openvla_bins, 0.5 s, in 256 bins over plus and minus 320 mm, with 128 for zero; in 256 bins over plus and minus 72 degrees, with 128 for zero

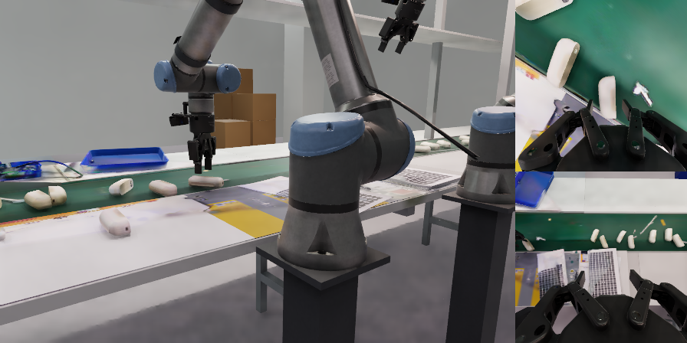R 436 -395 1232, -26 80 54, 81 -13 58, 88. L -166 -6 1138, 0 98 19, 32 -18 93, 61. Camera 275, 0 -98 -20

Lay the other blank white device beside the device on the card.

128 128 128 128 128 128 255 129 138 130 128 124 127 179
